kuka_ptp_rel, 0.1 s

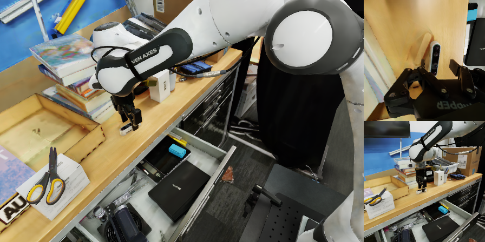R joints -13 35 20 -90 -13 122 -73, 690 40 379, -3 0 -100, -99 12 3, 58. Camera 200 377 935, 43 -58 -69, -80 -60 0

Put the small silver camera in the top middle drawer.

PTP_REL {A1 0.01, A2 0.24, A3 -0.05, A4 -0.05, A5 -0.01, A6 0.26, A7 -0.01}
GRIP(58.3)
